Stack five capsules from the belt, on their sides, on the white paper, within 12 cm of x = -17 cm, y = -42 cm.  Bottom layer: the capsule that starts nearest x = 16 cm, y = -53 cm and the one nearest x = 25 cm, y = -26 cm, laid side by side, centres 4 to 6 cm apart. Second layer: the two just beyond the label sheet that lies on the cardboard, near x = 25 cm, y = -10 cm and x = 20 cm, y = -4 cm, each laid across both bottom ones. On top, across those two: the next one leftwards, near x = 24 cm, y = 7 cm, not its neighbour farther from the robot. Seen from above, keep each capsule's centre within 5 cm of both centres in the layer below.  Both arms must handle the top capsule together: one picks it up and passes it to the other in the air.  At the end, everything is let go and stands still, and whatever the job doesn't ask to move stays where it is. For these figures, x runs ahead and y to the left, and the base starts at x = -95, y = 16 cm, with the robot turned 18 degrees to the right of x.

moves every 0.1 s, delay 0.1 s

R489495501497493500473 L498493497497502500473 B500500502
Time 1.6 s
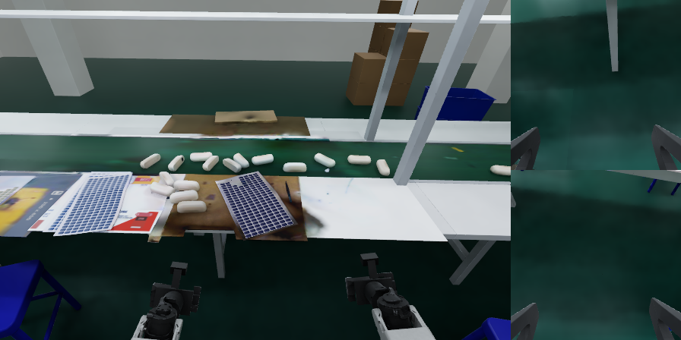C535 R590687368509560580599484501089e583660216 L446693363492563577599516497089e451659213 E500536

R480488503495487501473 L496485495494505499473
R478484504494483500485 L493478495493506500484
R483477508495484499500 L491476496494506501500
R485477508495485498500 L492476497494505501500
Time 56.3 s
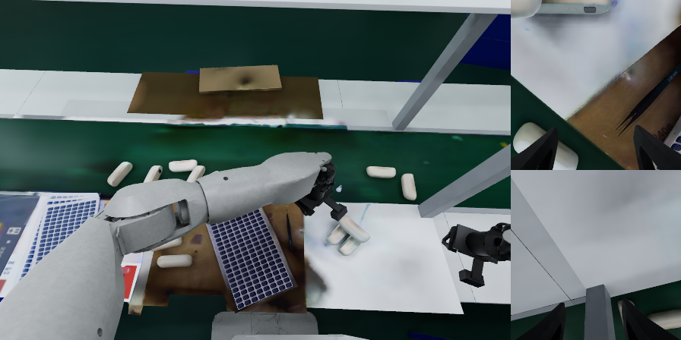C560 R640688297509597523408499538045e670560213 L539698329507599490427498432060e441619286 E500560

L464498519
L464498519
L464498518
L463498518e477496495
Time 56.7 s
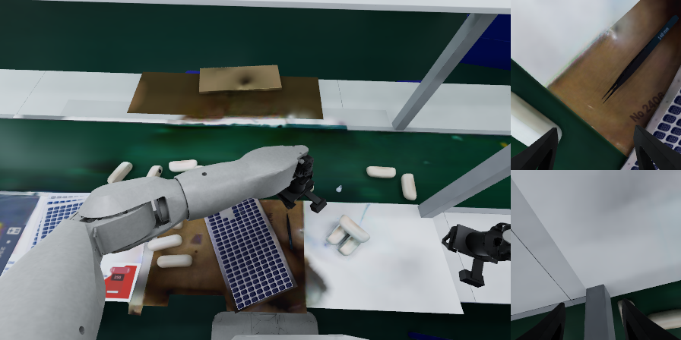C560 R640688297509597523408499538045e670560213 L526699335507599490427498432060e432618285 E500560

L464498518e478496495
L464499517500500500500
L463501515
L462501516
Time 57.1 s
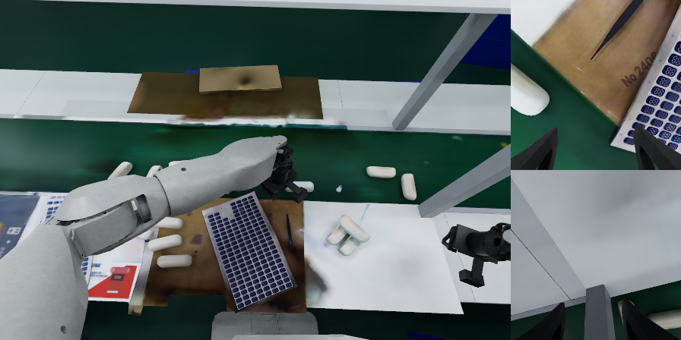C560 R640688297509597523408499538045e670560213 L515698341508599490426500432060e425616284 E500560

L462500518
L462500517
L462498519500499499500
L463497520
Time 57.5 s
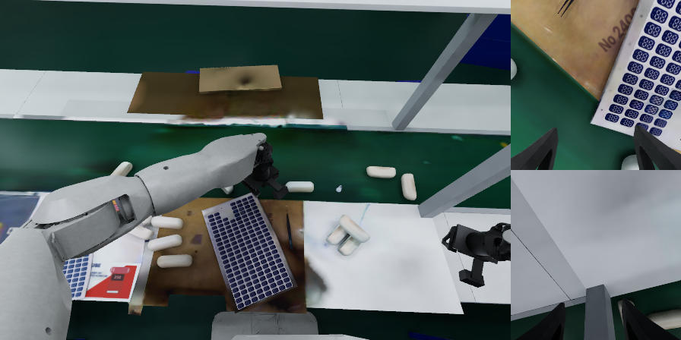C560 R640688297509597523408499538045e670560213 L500700345508599489426499433060e418614283 E500560

L462498520
L462498519
L464498518
L463497518
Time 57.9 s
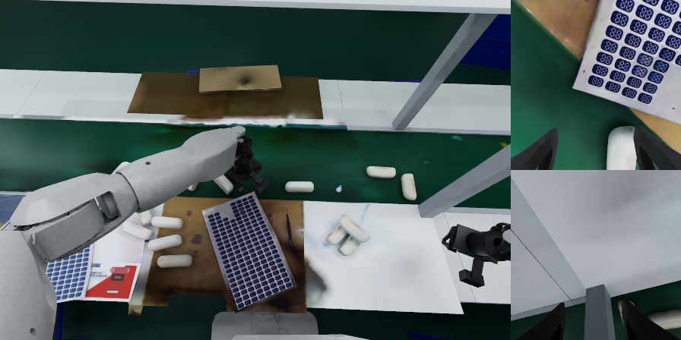C560 R640688297509597523408499538045e670560213 L486701352508599489426499433060e412612282 E500560

L466497518
L471497516
L477497513
L487496508
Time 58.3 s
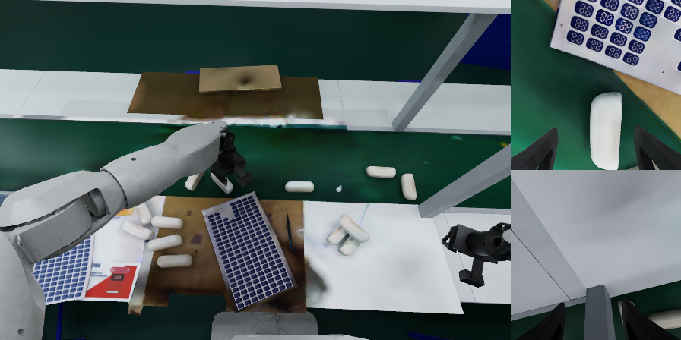C560 R640688297509597523408499538045e670560213 L474702356508599489426499432060e409610281 E500560

L490496507
L490496507
L489496508500500500500
L491495508
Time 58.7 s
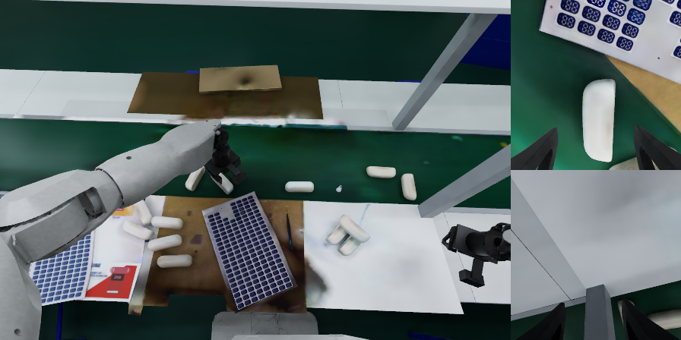C560 R640688297509597523408499538045e670560213 L471702358508599489426498433060e408609281 E500560

L491495507
L492495506
L491496506
L491496507
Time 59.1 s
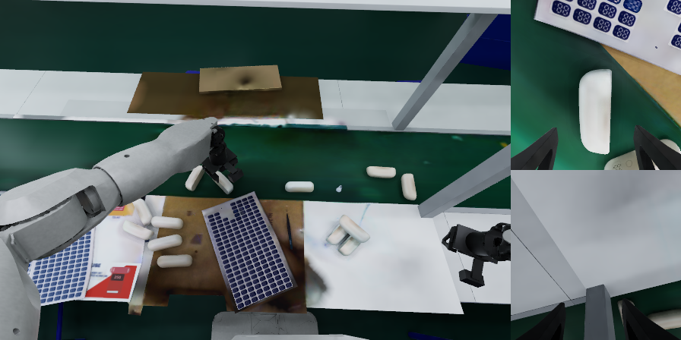C560 R640688297509597523408499538045e670560213 L468702359508599489426498433060e408609281 E500560

L494495506
L497495504
L499495503
L499495503
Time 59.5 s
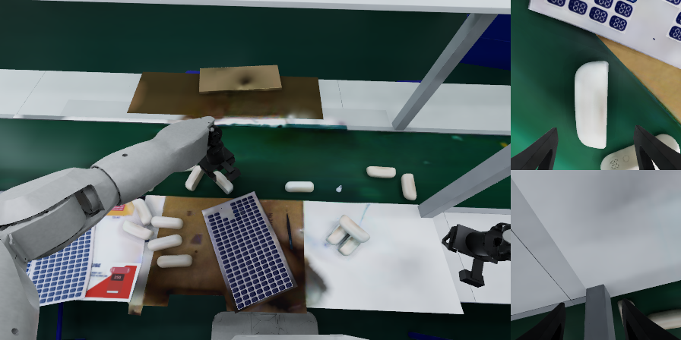C560 R640688297509597523408499538045e670560213 L466702360508599489426498433060e408609281 E500560

L499495503
L500495503
L500495503
L500497501
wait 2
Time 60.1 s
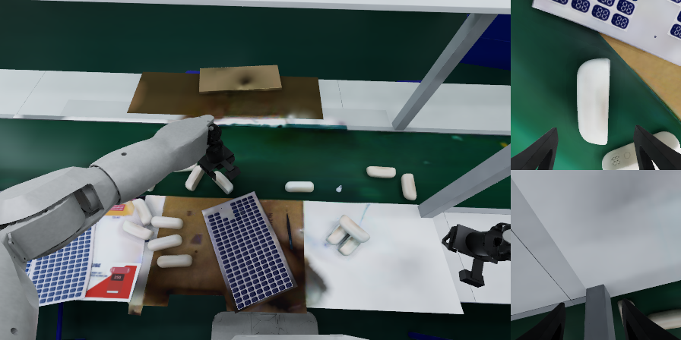C560 R640688297509597523408499538045e670560213 L466702361508599489426499432060e408608282 E500560

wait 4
L500511502
L500523504
L499528503
L503526497
L504523494
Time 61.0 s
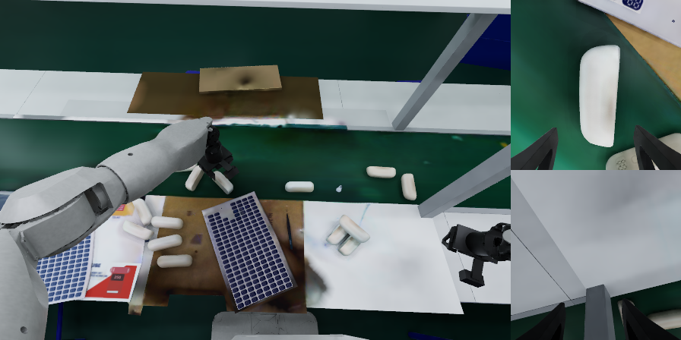C560 R640688297509597523408499538045e670560213 L465709363509599490427500431060e412610282 E500560

L502517496
L500512499
L501510499
L501509499
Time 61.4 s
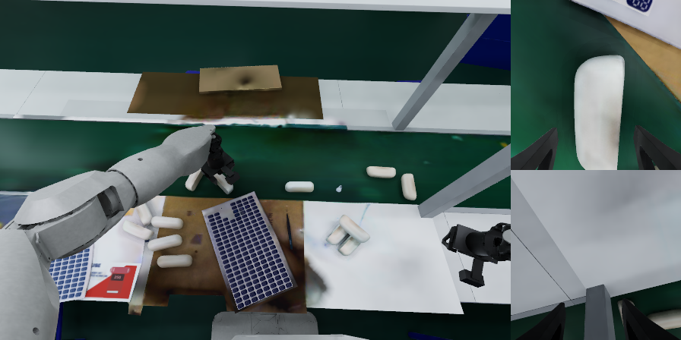C560 R640688297509597523408499538045e670560213 L465715363509599490427500431060e415613282 E500560

L502509497
L501509497
L500509498
L500507498
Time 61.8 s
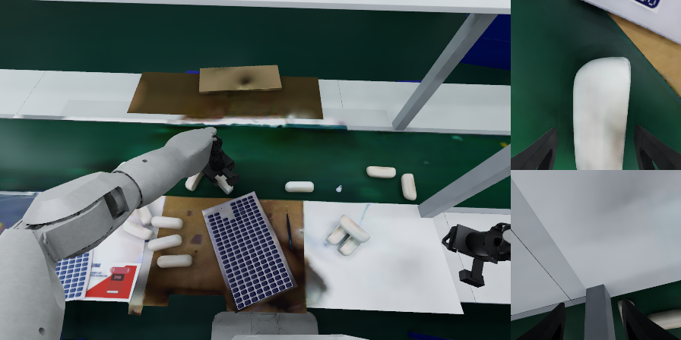C560 R640688297509597523408499538045e670560213 L466718363509599490427500432060e417614282 E500560

L501504498500500500467
L502501498500500500467
L501500498500500500479
L500500498499500500490
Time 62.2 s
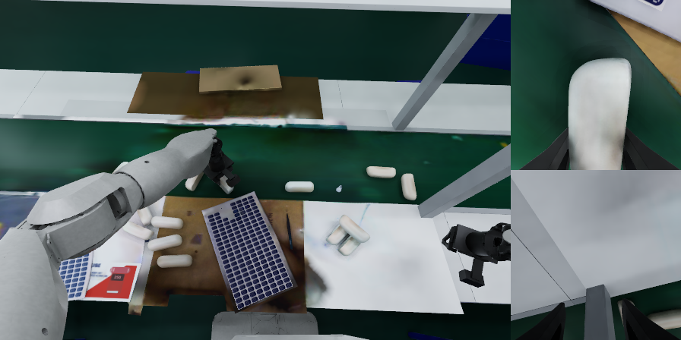C560 R640688297509597523408499538045e670560213 L466719363509599490427500431038e418614282 E500560

L500500498499500501490
L500500499500500501490
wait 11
L500494499
L500489499
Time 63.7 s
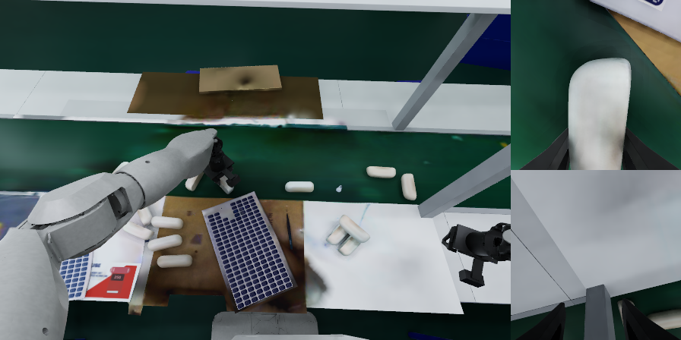C560 R640688297509597523408499538045e670560213 L466719363509599490427499431038e417614282 E500560

L501476499
L500463502
L502458500
L506454504
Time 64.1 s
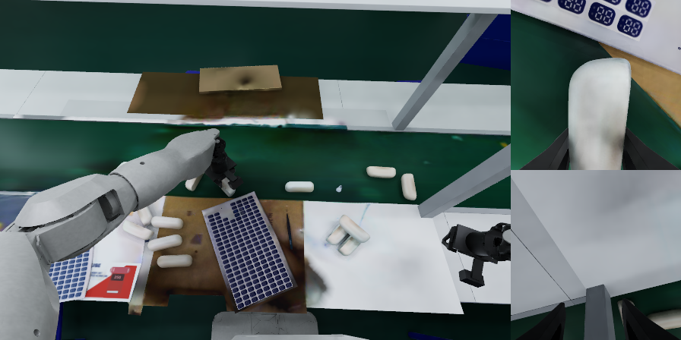C560 R640688297509597523408499538045e670560213 L468712358507599488426497432038e413612281 E500560

L516459500
L522467493
L529477487
L532483486
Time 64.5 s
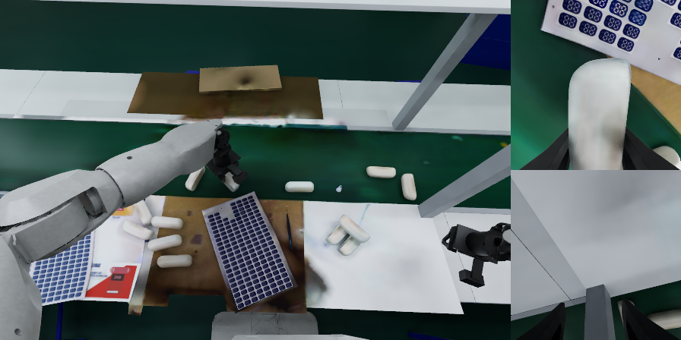C560 R640688297509597523408499538045e670560213 L475700356508599489427498432038e409610281 E500560

L532488485
L533491483
L535492482
L535492483
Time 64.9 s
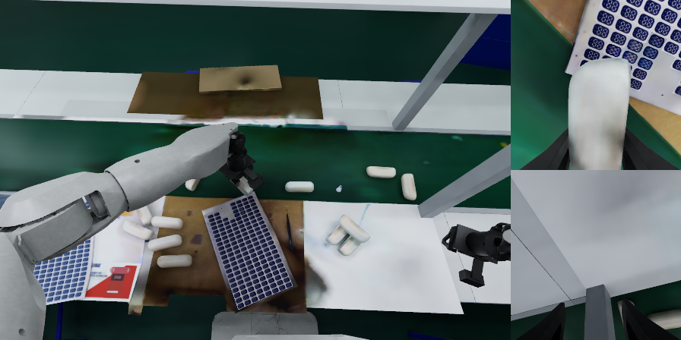C560 R640688297509597523408499538045e670560213 L486698350508599490428499431038e410611281 E500560

L534492483e512508498
L534492484e513508498
L535494481
L534492482
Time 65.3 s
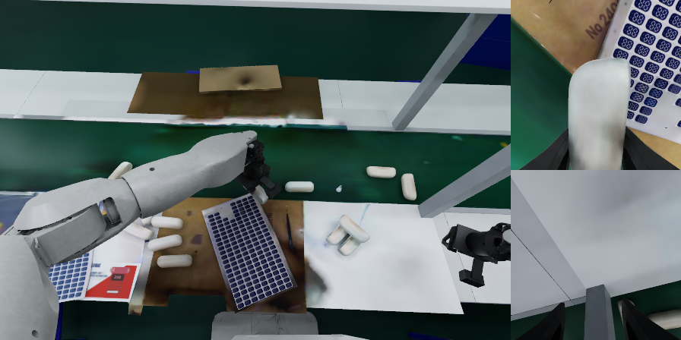C560 R640688297509597523408499538045e670560213 L499697343508599489428498431038e415614281 E500560

L534491484
L534491485
L534492484
L535491483
